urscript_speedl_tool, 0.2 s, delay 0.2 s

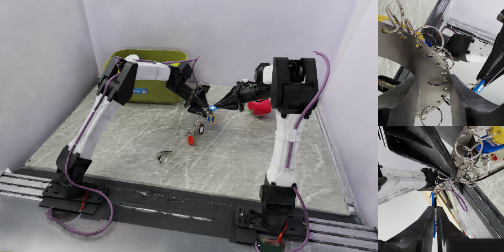R 104 533 790, -90 39 21, 35 91 -22, 3. L 67 580 816, 83 35 -44, 38 -92 -1, 29. Camera 705, 0 62 78, 100 0 0

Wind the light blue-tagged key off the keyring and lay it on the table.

speedl(in_tool([-0.016, 0.003, 0.025, -0.01, -0.06, 0.05]), a=5) # right
rq_move(255) # right
speedl(in_tool([-0.022, -0.015, 0.000, 0.20, -0.07, 0.08]), a=5) # left
rq_move(227) # left
